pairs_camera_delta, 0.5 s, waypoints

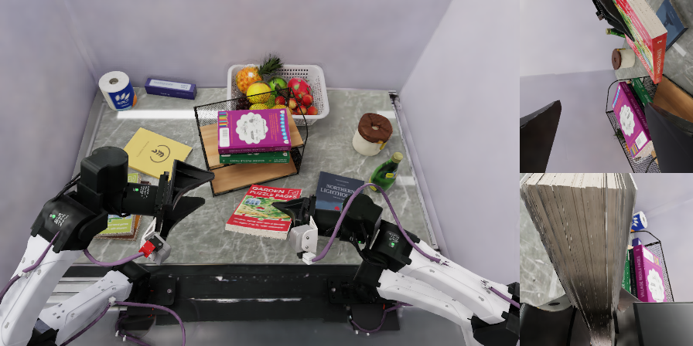R 40 85 760, -97 -9 22, -1 -92 -40, 15. L -112 38 660, 95 14 27, -30 61 73, 89. Camera 973, 3 -51 -86

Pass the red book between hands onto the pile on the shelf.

R: position x=-22 y=-36 z=-77 rotation rx=+30.5 ry=-23.7 rz=+3.7 grip=-15 | L: position x=+1 y=-1 z=-2 rotation rx=+1.2 ry=+1.7 rz=+0.1 grip=+1
